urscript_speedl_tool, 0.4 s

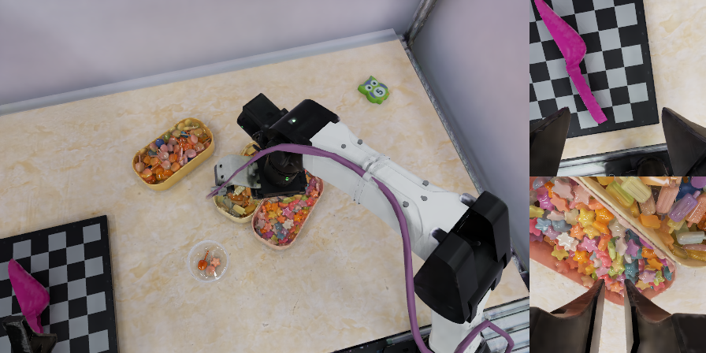R 51 647 233, -17 98 -3, -16 0 99, 17. L -350 544 -39, -5 78 62, 100 -1 8, 85. Camera 740, 1 93 37, 100 -1 0

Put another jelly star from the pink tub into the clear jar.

speedl(in_tool([0.002, 0.000, -0.002, 0.00, 0.00, 0.00]), a=5) # right
rq_move(204) # right
speedl(in_tool([0.000, 0.000, 0.000, 0.00, 0.00, 0.00]), a=5) # left
rq_move(0) # left
